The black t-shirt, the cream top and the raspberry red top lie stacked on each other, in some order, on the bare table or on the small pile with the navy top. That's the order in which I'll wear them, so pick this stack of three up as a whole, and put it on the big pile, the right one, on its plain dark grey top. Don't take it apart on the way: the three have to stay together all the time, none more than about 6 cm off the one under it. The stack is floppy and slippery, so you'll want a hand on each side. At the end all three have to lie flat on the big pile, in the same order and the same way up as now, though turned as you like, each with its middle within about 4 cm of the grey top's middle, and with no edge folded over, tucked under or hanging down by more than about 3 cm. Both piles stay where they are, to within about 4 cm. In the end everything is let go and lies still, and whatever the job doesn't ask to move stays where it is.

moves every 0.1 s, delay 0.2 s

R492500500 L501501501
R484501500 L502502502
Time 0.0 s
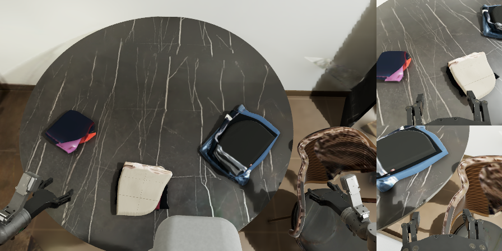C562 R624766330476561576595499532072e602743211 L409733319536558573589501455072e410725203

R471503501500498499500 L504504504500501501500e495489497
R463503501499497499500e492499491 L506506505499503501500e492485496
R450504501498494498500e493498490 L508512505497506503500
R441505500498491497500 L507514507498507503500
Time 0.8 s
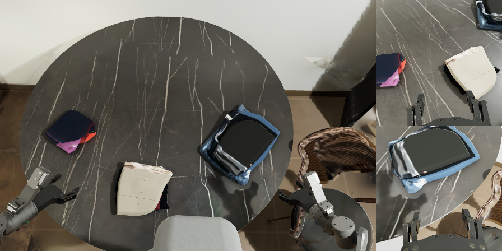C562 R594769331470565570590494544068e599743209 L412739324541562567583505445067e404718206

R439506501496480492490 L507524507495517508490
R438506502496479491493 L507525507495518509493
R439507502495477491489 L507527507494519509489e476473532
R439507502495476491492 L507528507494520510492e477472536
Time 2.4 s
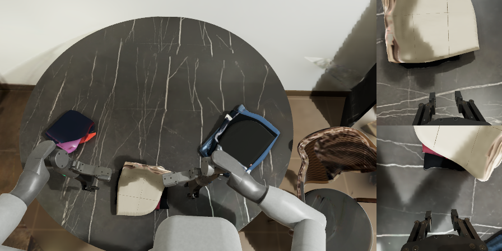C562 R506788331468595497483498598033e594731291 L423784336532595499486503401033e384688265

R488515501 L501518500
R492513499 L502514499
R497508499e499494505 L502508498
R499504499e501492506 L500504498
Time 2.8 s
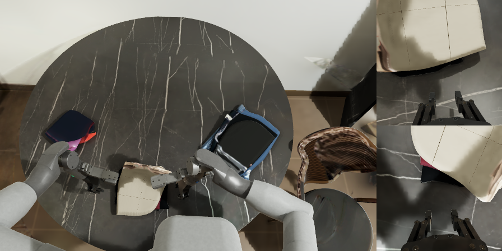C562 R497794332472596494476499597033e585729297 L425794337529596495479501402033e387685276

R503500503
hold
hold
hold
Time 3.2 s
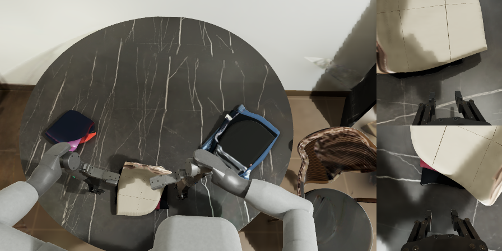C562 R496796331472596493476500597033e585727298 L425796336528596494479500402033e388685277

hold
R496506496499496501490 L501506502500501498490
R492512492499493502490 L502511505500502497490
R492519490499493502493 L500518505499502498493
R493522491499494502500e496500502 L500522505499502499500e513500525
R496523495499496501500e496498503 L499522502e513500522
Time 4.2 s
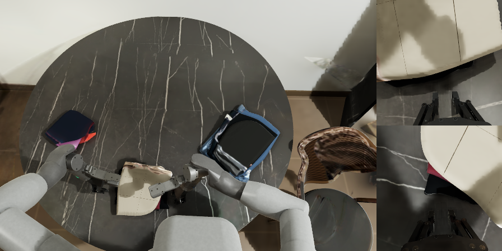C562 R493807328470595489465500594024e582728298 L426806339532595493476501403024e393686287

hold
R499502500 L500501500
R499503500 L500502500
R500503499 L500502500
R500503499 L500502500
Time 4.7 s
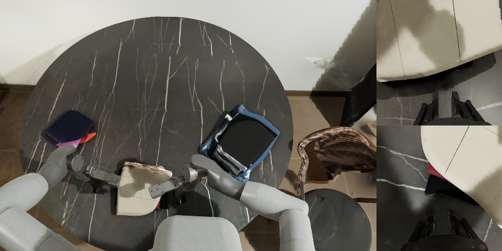C562 R493808328470595489465500594024e582729298 L426808339532595493476500403024e394687288

R500503500 L500503501e504497506
R500503500e501495504 L500502501e505496507
R500503500e501494504 L499502501
R501503502 L499502501
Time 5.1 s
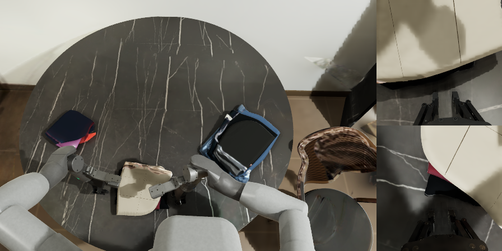C562 R493809328470595489465500594024e582729298 L426809338532594492476500403024e394687289

R500503501 L500502500
R500503500 L500503500
R500503499 L500503500
R500500500 L500500500
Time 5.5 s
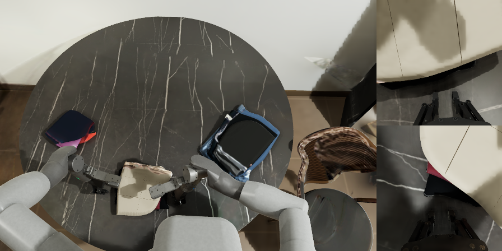C562 R493810328470595489465500594024e581728299 L426810339532595493476500403024e395686290

R500500500
L500499500
hold
R500502500
R500503500
R500504499
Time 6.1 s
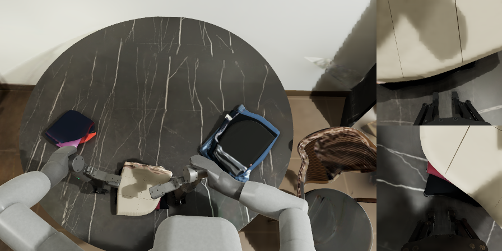C562 R493810328470595489465500594024e581728299 L426810339532595493476500403023e395687290

R500500500
hold
R500499500
hold
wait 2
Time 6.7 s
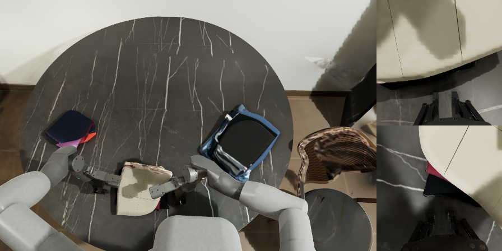C562 R493811328470595489465500594023e581728299 L426810339532595493476500403023e395686290

R499499500 L501500500
R498499500 L502500499
R497499500 L503500499
R497500500 L503499499
R497500500 L503499500
R497500500 L503500500
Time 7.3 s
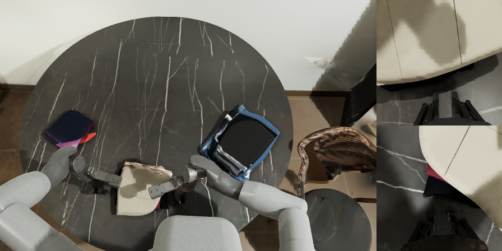C562 R492810328470595489465500594023e581728299 L427810338531595492476500403023e395686290

R497500500 L503500500
R498500501 L503500500
R498500501e499495504 L503500500
R498500501e499494504 L504500500
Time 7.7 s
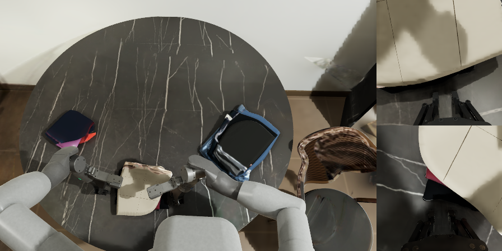C562 R491810328470595489465500594023e580728299 L427810338531595492476500403023e395686290

R498501503 L504500500
R498501502 L504500500
R497500501 L504499501
R498500501 L503499501
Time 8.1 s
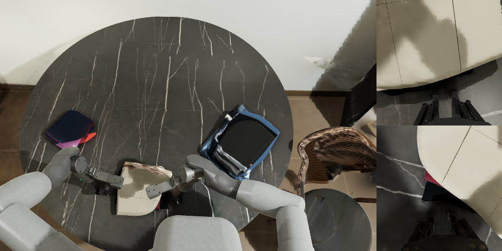C562 R490810328470595489465500594023e579727300 L428810338531595492476500403023e395686290

R498500501 L503500501
R498501501 L504500500
R497500501 L505500500
R497500501 L505500501
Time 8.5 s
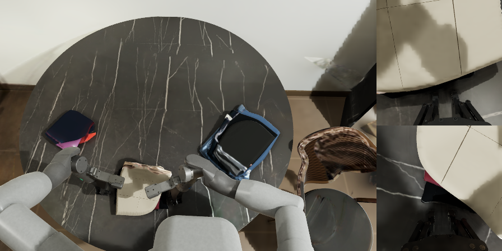C562 R489810328470595489465500594023e578726300 L429810338531595492476500403023e395686290

R496500500 L505500501
R496500500 L506499500
R500500500 L500500500
L500500500500500500500
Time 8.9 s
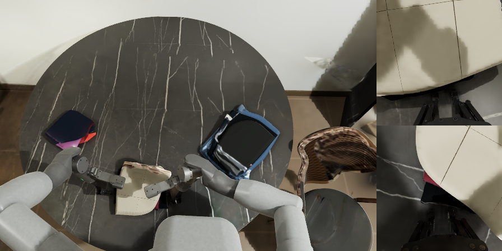C562 R489810329470595489465500594023e577727300 L429810338531595493477500403023e395686290

hold
hold
hold
hold
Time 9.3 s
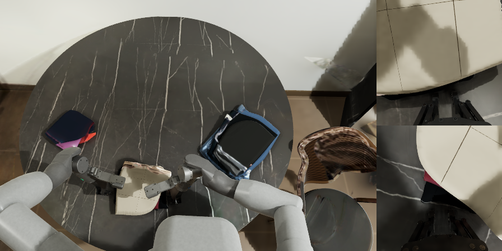C562 R489810329470595489465500594023e577727300 L429810338531595493477500403023e395686290

hold
hold
hold
hold
hold
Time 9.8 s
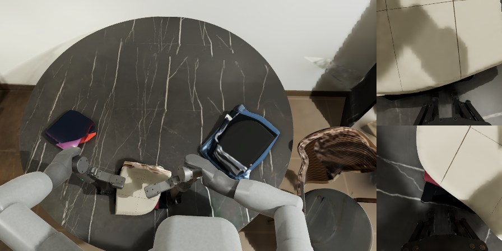C562 R489810329470595489465500594023e577727300 L429810338531595493477500403023e395686290

L495496502500503499500
L489492504500505498500
L483484505
L481478505
L488484504
L496494503
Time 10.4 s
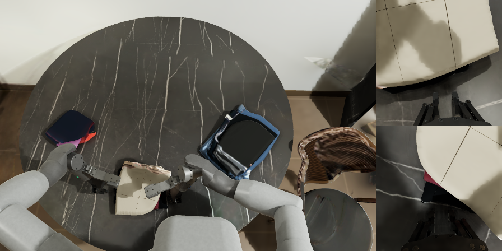C562 R489810329470595489465500594023e577727300 L427807338532594490472500404023e394685289

L498500500
L498501500
L498500500
L497500500
L498500500
hold
L497499500e500499500
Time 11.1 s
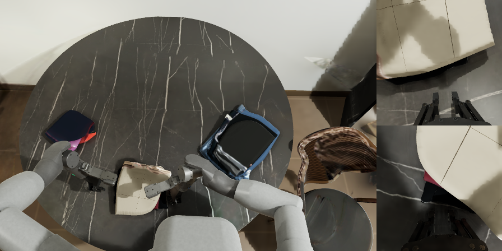C562 R489810329470595489465500594023e577727300 L424803339532594491472500404023e393684287

L491497501500499502500e499497498
L484495501501498503500e497495495
L476492502501497504500e495493491
L470489501501496504500e494492488
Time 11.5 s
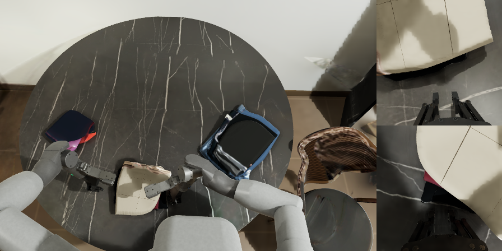C562 R489810329470595489465500594023e577727300 L421802339531595491473500404023e393683286

L464486500502495505500e493490484
L460485498502494505500e491490481
L459485495502493505500e491491478
L458486493502493505500e491493476
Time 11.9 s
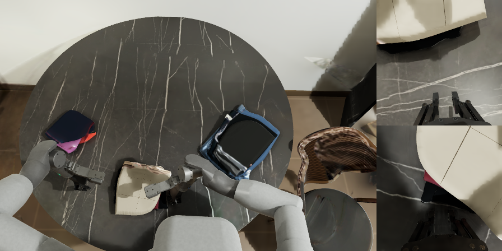C562 R489810329470595489465500594023e577727300 L409798339525597495479500402023e390680281

L461487489502492504500e491495474
L465490487502492503500e491498473
L470493484501492502500e491503473
L477498483500492500500e492507474
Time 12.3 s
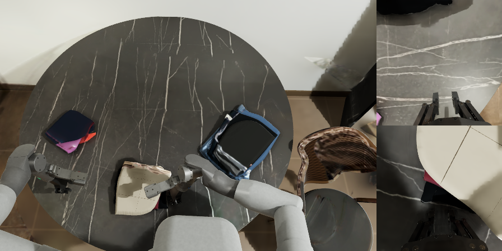C562 R489810329470595489465500594023e577727300 L394793335519598498488501401023e387677273

L485502483500493498500e493512475
L492507484500494497500e494515477
L501511487500495496500e495519481
L510513491500496495500e496522485
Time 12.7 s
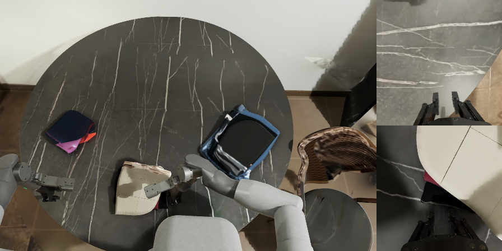C562 R489810329470595489465500594023e577727300 L383793327518598500499500400023e384681262

L518515495500498494500e498524490
L526516500500501494500e499525495
L531515505500502494500e501526500
L536514508499504494500e502525505
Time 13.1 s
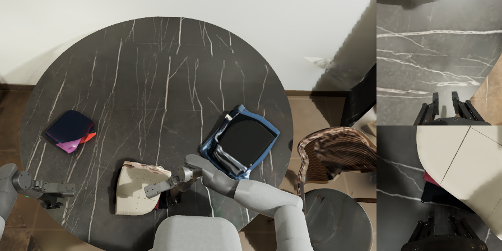C562 R489810329470595489465500594023e577727300 L386798323524597500503499400023e382688256

L538512511499506495500e503523509
L539508516501507496500e504520513
L538504518501507496500e505516515
L537502517501508497500e506514517
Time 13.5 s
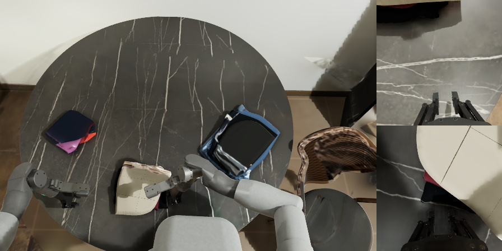C562 R489810329470595489465500594023e577727300 L401805325531595497496498400023e383699258

L533500519501509498500e506512519
L531498518501509499500e506509519
L527497518502508500500e506506518
L522496515501507501500e506503516
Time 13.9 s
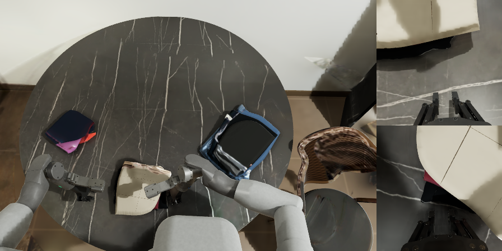C562 R489810329470595489465500594023e577727300 L415806332534594493485498401023e385705265

L518495513501506501500e505502514
L514495511501505501500e504501511
L510496508501504501500e503500508
L507498505e502500505
